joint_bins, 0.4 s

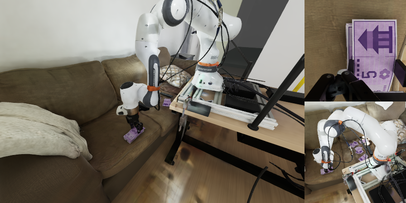R joints 51 65 4 -106 -15 169 -15, 286 455 210, -3 -2 -100, -99 13 3, 62. Camera -76 812 779, 44 -70 -56, -85 -53 0

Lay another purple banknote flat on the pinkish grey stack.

126 128 130 128 126 127 129 64
